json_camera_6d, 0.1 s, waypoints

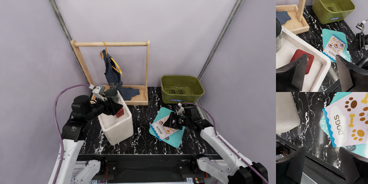R 216 236 761, -56 13 82, 80 32 50, 67. L -119 70 603, 61 -40 68, 77 11 -63, 58. Camera 869, -1 -69 -73
{"right": {"position": [0.216, 0.236, 0.761], "rotation": [0.201, -0.938, 0.283, 0.801, 0.324, 0.504], "gripper": 0.067}, "left": {"position": [-0.119, 0.070, 0.603], "rotation": [-0.181, -0.908, -0.377, 0.768, 0.109, -0.631], "gripper": 0.058}}

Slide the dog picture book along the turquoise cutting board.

{"right": {"position": [0.211, 0.222, 0.775], "rotation": [-0.152, -0.978, 0.145, 0.782, -0.029, 0.623], "gripper": 0.056}, "left": {"position": [-0.139, 0.040, 0.645], "rotation": [0.053, -0.952, -0.301, 0.885, 0.185, -0.428], "gripper": 0.043}}
